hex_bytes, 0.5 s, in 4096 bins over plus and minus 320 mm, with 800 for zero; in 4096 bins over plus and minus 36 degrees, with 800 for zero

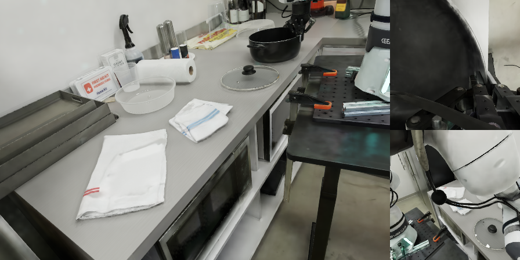R 414 391 1213, 0 100 0, 76 0 -65, 4. Camera 476, -10 55 83, 99 17 0

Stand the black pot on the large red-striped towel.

67D80060C8857FD821FEF
